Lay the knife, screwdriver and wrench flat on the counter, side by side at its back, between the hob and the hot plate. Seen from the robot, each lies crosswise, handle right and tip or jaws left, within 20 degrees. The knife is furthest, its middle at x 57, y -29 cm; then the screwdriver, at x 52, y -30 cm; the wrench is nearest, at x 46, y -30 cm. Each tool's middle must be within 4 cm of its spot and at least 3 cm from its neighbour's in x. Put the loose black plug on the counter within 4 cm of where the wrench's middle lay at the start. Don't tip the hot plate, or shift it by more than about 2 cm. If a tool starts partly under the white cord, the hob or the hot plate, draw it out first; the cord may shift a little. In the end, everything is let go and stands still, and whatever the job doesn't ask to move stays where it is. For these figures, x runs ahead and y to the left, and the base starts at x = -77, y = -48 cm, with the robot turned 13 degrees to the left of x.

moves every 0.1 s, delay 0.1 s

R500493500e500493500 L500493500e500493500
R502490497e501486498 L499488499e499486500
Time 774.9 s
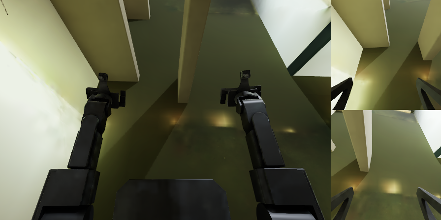C560 R575629351510552585599484498099e581608233 L439631349491552585599516501099e433607231

R502484497e501479498 L499481499e499479499
R501476498e501474499 L499475500e500474500
R501472498e501469499 L500470500e500469500
R501468498e501465499 L499467499e500465500
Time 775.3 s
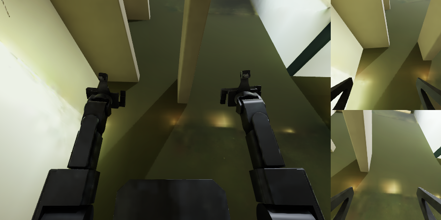C560 R575630351511552584599484498099e581608233 L439631349491552585599516501099e433608231

R501464499e500462499 L500462500e500462499
R501460500e500458499 L501460500e501458500
R501459499e500454498 L501460500e502454499
R502459499e500450498 L501460501e502450500
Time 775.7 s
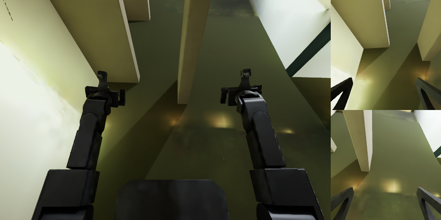C560 R575627350510554584599485498099e581608233 L440627349491553585599515501099e433608231

R502459499e499446497 L500459501e502446499
R502460499e498443497 L500459501e503442499
R501459500e496439497 L499458502e504439499
R501459500e495435497 L500458502e505435499
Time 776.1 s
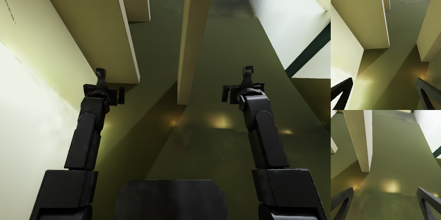C560 R575624350510554584599485498099e582608233 L440624348491553584599515501099e432608231

R501465501e494438497 L500464503e506438499
R501471502e494442497 L500471503e508442499
R502469501e493438497 L500470502e508438498
R502473500e493441497 L499473501e508441498
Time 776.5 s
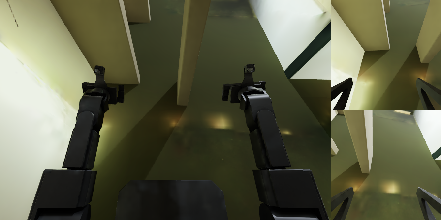C560 R575622350510553584599485498099e583608233 L440622349491552585599515501099e432607232

R502468501e493437497 L500469501e508437498
R502472501e493440497 L499473501e508440498
R502467501e493436497 L500468502e508436498
R502470501e493439497 L499472501e508439498
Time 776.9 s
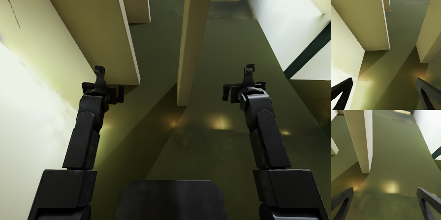C560 R575622350510554584599485498099e583608233 L440622349491553585599515501099e432607232

R502473501e493442497 L499474502e508442498
R502469501e493438497 L499471502e508438498
R502473500e493441497 L499473501e508441498
R502469501e493437497 L499469501e508437498
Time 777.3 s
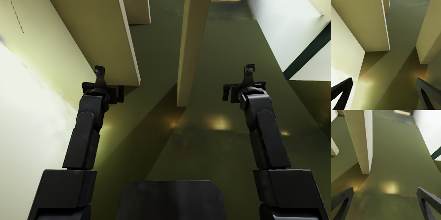C560 R575622350510553584599485498099e583608233 L440622349491552585599515501099e432607232

R502472501e493440497 L499472501e508440498
R502468501e493436497 L499469502e508436498
R502471501e493439497 L499472501e508439498
R502473501e493442497 L499474502e508442498
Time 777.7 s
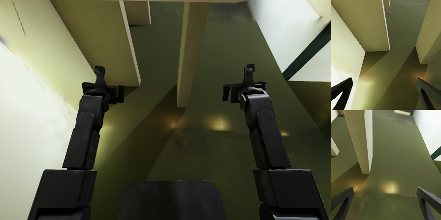C560 R575622350510554584599485498099e583608233 L440622349491552585599515501099e432607232

R502470501e493438497 L499471501e508438498
R502473500e493441497 L499473501e508441498
R502469501e493437497 L499469501e509437498
R502472500e493440497 L499473501e508440498
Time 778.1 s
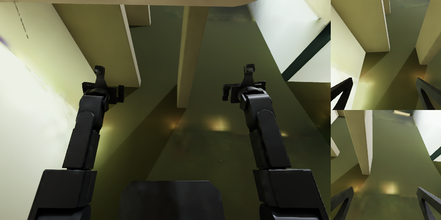C560 R575622350510553584599485498099e583608233 L440622349491552585599515501099e432607232

R502468501e493436497 L499469502e509436498
R502471501e493439497 L499472501e508439498
R502473501e493442497 L499474502e508442498
R502470501e493438497 L499471501e509438498
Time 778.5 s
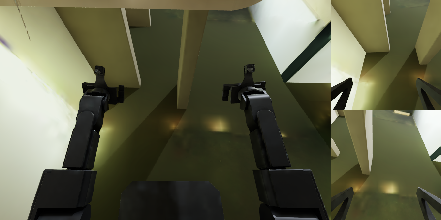C560 R575622350510553584599485498099e583608233 L440622349491552585599515501099e432607232

R502473500e493441497 L499473501e508441498
R502469501e493437497 L499469501e508437498
R502472500e493440497 L499473501e508440498
R501468501e493436497 L499469502e508436498
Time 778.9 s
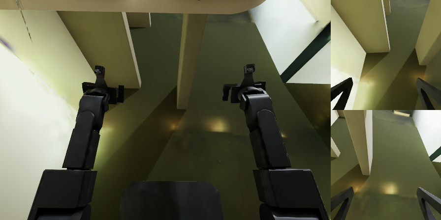C560 R575622350510553584599485498099e583608233 L440622349491552585599515501099e432607232

R502471501e493439497 L499472501e508439498
R501473501e493442497 L499474502e508442498
R502470501e493438497 L499471501e509438498
R502473500e493441497 L499473501e508441498
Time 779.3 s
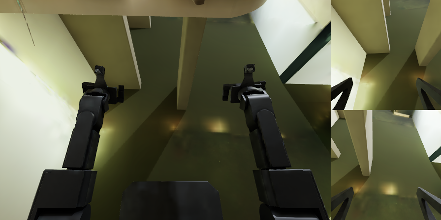C560 R575622350510553584599485498099e583608233 L440622349491552585599515501099e432607232

R502469501e493437497 L499469501e508437498
R502472500e493440497 L499473501e508440498
R502468501e493436497 L499469502e509436498
R502471501e493439497 L499472501e508439498
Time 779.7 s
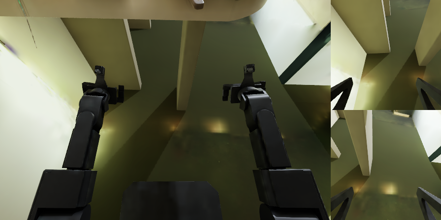C560 R575622350510554584599485498099e583608233 L440622349491552585599515501099e432607232

R502473501e493442497 L499474502e509442498
R502470501e493438497 L499471501e509438498
R502473500e493441497 L499473501e508441498
R502469501e493437497 L499469501e509437498
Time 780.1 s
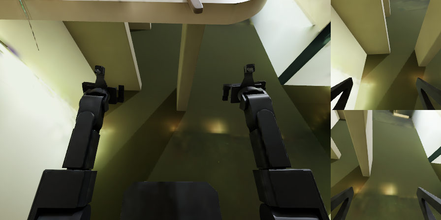C560 R575622350510553584599485498099e583608233 L440622349491552585599515501099e432607232

R502472500e493440497 L499473501e508440498
R502472501e493440497 L499473502e509441498
R502475501e493443497 L499476501e509444498
R502479500e493446497 L499478501e509447498
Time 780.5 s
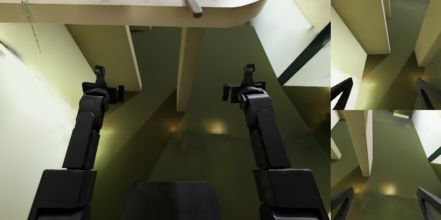C560 R575622350510553584599485498099e583608233 L440622349491552585599515501099e432607232

R502481500e493449497 L499482501e508450498
R502485499e493452497 L498485500e507452498
R502487498e493455497 L498485499e507455498
R502487498e494458497 L498485499e507458498
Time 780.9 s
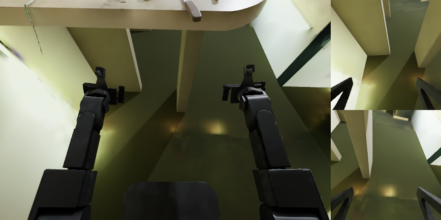C560 R575623350510552585599484498099e583608233 L440624349492552585599515500099e432607232

R501486498e494461497 L499485499e506461498
R500485499e494464498 L500484500e506464498
R500484500e494467498 L501484500e506467499
R499484500e494470499 L502484500e506470499
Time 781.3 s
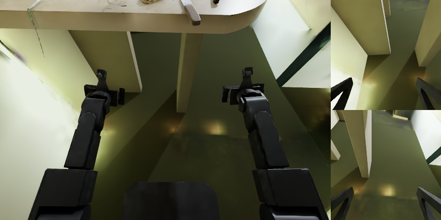C560 R576626351511552585599483498099e582608233 L440627349492552585599516500099e432607232

R499484500e496472499 L500484499e504472499
R500483500e497475499 L499483500e503475499
R500483500e498477499 L498483499e502478499
R500483500e499480499 L500484500e501480499
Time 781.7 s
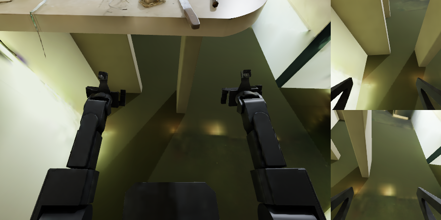C560 R576629351511553584599484498099e582608233 L440630349492552585599516500099e433608232

R499485500e499483500 L500486500e501483499
R499488500e499486500 L500489500e501486499
R499491501e499489500 L500491500e501489499
R499493501 L501494500
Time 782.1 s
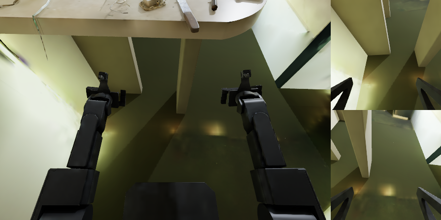C560 R576629351511552584599484498099e582608233 L440630349492552585599516500099e433608232

R499496500 L501496500
R499497500 L501497500
R499497501 L501497500
R499497501 L501497501
R499497501 L501497501
R499497501 L501498500
R500498501
hold
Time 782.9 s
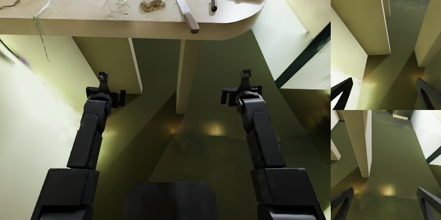C560 R576629351511553584599484498099e582608233 L440630349492552585599516500099e433608231

hold
hold
R499477496500500501500 L499479494500503499500
R497455492500500503500 L499458490499505498500
R496431494505499503500 L496438489502506498500
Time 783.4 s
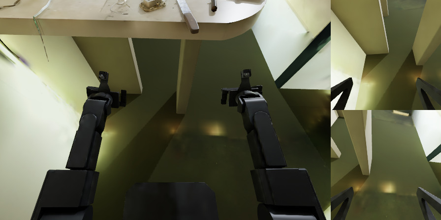C560 R575626349510556582599485498099e582608233 L442627347495555583599513497099e432608231

R498428492505500502500 L490431491503506499500
R499427492504500502500 L490430489503506499500
R500424492505499503500 L493429489503507499500
R501419494507499502500 L493427490503507500500
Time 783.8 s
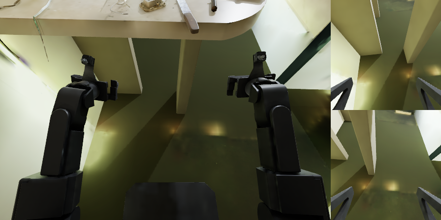C560 R572605344506558581600491499099e582608234 L442606341507557582599507487099e425605230

R502418494507500501500 L492423493504507500500
R498420495506500502500 L493423493504506499500
R497421497506500502500 L493426492504506500500
R494421502506500502500 L496426493504506500500
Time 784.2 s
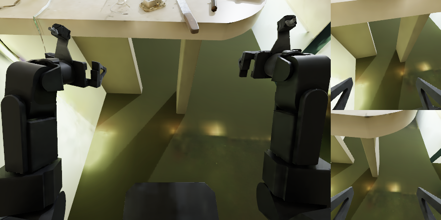C560 R570578341503557582600495500099e585604246 L441581336518558580597503476099e416600237

R492423505506500502500 L495427494503504500500e460464536
R487426510505499501500e635373568 L497426496503504500500e457456539
R492432509502497490500 L498430494502505505500
R487433511500498493500e578332560 L504430497503505501500
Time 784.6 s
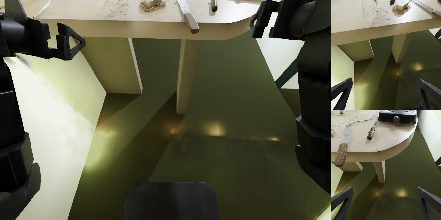C560 R566549345499553585600503499099e609573271 L440550333526556579595497470099e400582251

R485433513500499495500e536353548 L501434496501504504500e439410523
R490435513501500495500e513385532 L499436497501503504500e452412519
R495441515503501496500 L499441497501502505500
R498476510 L501446498500502502500
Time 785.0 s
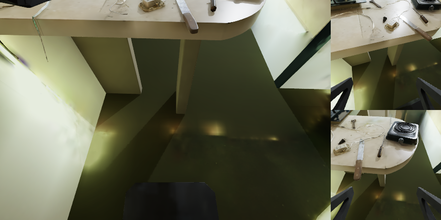C560 R558523348497551586600500504099e622530287 L441526331529556578594499465099e383554260

R502495506 L500449499e483435506
R500501502e501486499 L492469502e487457498
R500501502e502486499 L490488502500498502500
R503497501 L495505503
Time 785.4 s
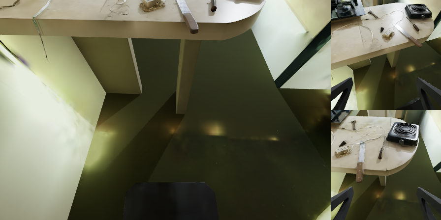C560 R557524350497554584600500504099e622524288 L443512330531555577593501462099e378538263

R505495500 L496504503
R504499500 L497502502
R503499500 L496502502
R502500500 L498501502
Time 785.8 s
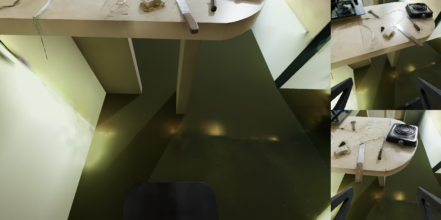C560 R558523350498553585600500503099e622523288 L442512330531556577593500462099e378538263

R501498500 L498501501
hold
L498499499
hold
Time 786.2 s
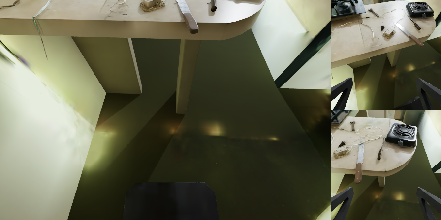C560 R558523350498553585600500503099e622522288 L442513330531557576593500463099e378538263

hold
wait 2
R487512494490498500491
R474524487479496500491
R463527485476494498486e477454518
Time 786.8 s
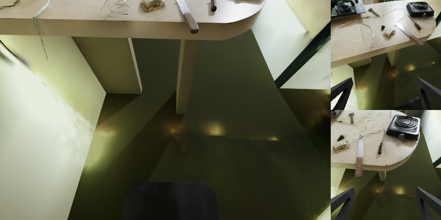C560 R555530346496567574600502504090e620517290 L442513330531557576593500463099e378538263

R457526486475493496491
R456530485473493496484
R456534485471494497489
R459535486472495496485
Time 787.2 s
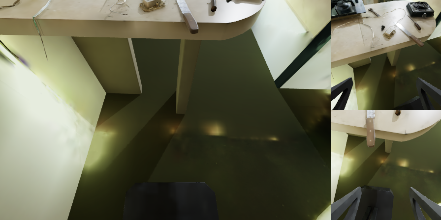C560 R539543337493592540599501514069e609505297 L442513330531557576593500463099e378538263

R460536488474495495491
R473542494484497496494
R484546500493499498500
R493548498495499500500e492524508
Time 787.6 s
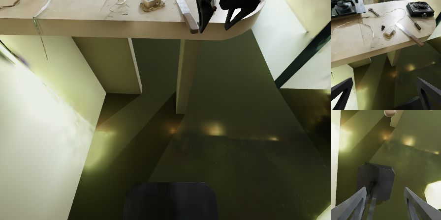C560 R528555334497598518598500518059e597504304 L442513330531557576593500463099e378538263

R497547498496500500500e495521506
R499523500
R497509499
R497504499
